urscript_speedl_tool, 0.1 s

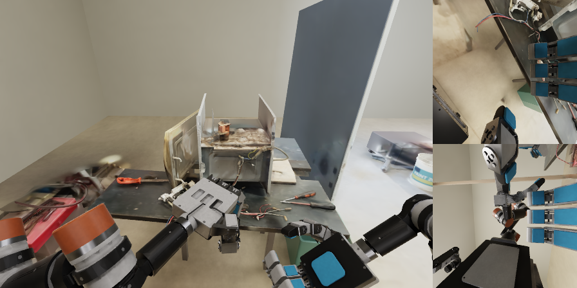R 145 397 313, -77 -63 -11, 46 -66 59, 35, tips -99 -64 137, -99 -112 135, -73 -128 132, -46 -142 128. L 27 438 383, -5 99 14, 6 -13 99, 43, tips -101 63 137, -103 121 138, -75 135 136, -44 143 128. Base. Camera 526, 0 43 90, 100 -1 0

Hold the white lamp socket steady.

speedl(in_tool([0.000, 0.000, 0.000, 0.00, 0.00, 0.00]), a=5) # right
rq_move(191) # right
set_thumb([0.000, 0.000, 0.000]) # right
set_index([0.000, 0.000, 0.000]) # right
set_middle([0.000, 0.000, 0.000]) # right
set_ring([0.000, 0.000, 0.000]) # right
speedl(in_tool([0.000, 0.000, 0.000, 0.00, 0.00, 0.00]), a=5) # left
rq_move(178) # left
set_thumb([0.000, 0.000, 0.000]) # left
set_index([0.000, 0.000, 0.000]) # left
set_middle([0.000, 0.000, 0.000]) # left
set_ring([0.000, 0.000, 0.000]) # left
set_base([0.032, -0.038, 0.05])
